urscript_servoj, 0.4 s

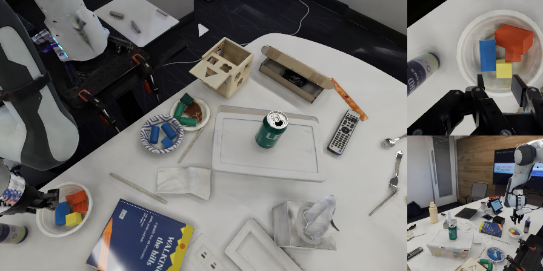R joints -13 36 -28 -132 25 163 -27, 340 -384 149, -10 -12 -99, 56 81 -15, 38. Camera 693 -178 728, -30 34 -89, 74 68 1
servoj([-0.2278, 0.6366, -0.4837, -2.2958, 0.4392, 2.8435, -0.4664])
rq_move(144)

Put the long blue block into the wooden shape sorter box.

servoj([-0.3545, 0.7640, -0.3466, -2.2653, 0.4624, 3.0043, -0.5731])
rq_move(142)
